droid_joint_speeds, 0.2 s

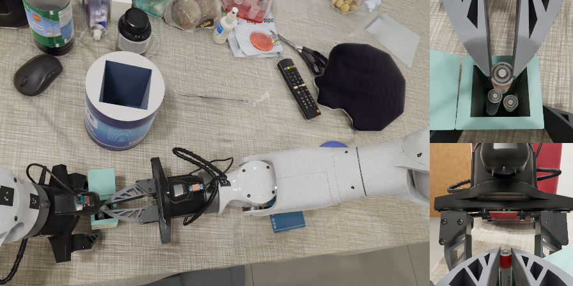R joints -33 -69 -35 -81 53 -38 7, 236 173 89, -7 99 -13, 100 7 0, 9. L joints 115 -40 -86 -112 9 12 -66, 231 201 38, 3 -53 -85, -100 -7 1, 71. Camera 148 204 704, 30 -34 -89, -10 -94 32

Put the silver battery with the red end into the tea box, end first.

[0.00, 0.05, -0.02, -0.07, -0.06, -0.01, -0.05, 1.00, 0.00, 0.00, 0.00, 0.00, 0.00, 0.00, 0.00, 0.22]
